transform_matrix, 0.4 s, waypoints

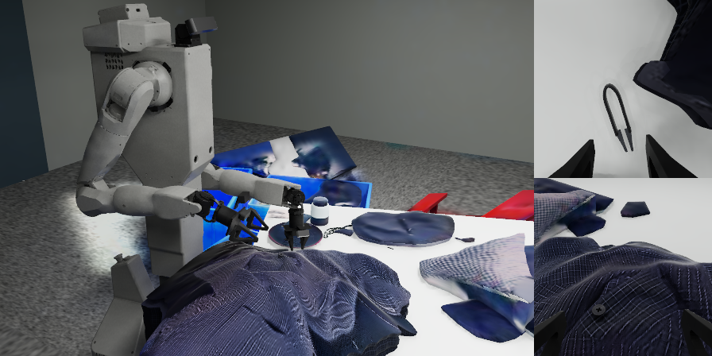R 453 -256 289, 94 -1 -33, 0 -100 1, 89. L 468 117 52, 9 -13 -99, -84 -54 0, 40. Camera 962 -1594 994, -32 88 -34, 94 34 0
right matrix: 0.327 -0.005 0.945 0.453 0.007 -1.000 -0.007 -0.256 0.945 0.009 -0.327 0.289; gripper: 0.089
left matrix: 0.535 -0.840 0.088 0.468 -0.830 -0.542 -0.134 0.117 0.160 -0.001 -0.987 0.052; gripper: 0.040

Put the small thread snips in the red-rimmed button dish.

left matrix: 0.528 -0.844 0.092 0.472 -0.832 -0.536 -0.145 0.104 0.171 0.000 -0.985 0.053; gripper: 0.042
